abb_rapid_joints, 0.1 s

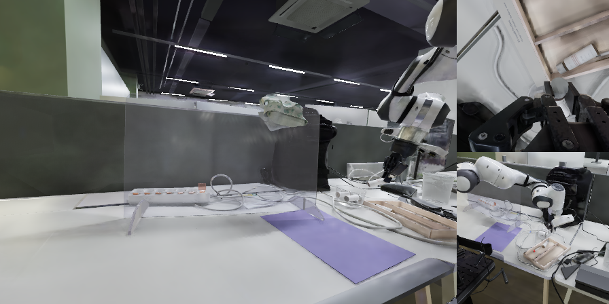R joints -57 56 4 -67 16 124 -113, 490 -605 134, 25 11 -96, -73 68 -11, 22. Camera 50 316 290, 91 -40 -10, -40 -92 5
MoveAbsJ [-57.3,55.5,3.5,-67.3,16.3,124.1,-112.7], vmax, fine, tool0;
g_MoveTo 21.9;

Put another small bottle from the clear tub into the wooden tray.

MoveAbsJ [-61.5,51.9,4.4,-73.0,23.1,125.6,-106.9], vmax, fine, tool0;
g_MoveTo 0.3;
